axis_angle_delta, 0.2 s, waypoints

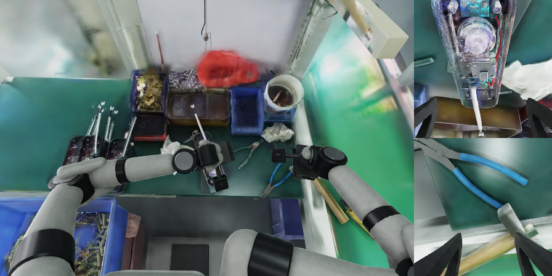R 358 -401 330, 0 -1 -100, 99 -16 0, 53. L 399 -102 342, 33 10 -94, -29 96 0, 89. Camera 79 -97 1108, 46 1 -89, 1 -100 0

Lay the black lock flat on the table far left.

right position: 1.1 -4.4 -0.5; rotation: 0.01 0.01 -1.00 34.6; gripper: 5.5
left position: 0.2 -0.2 -0.1; rotation: 0.15 0.64 0.76 0.3
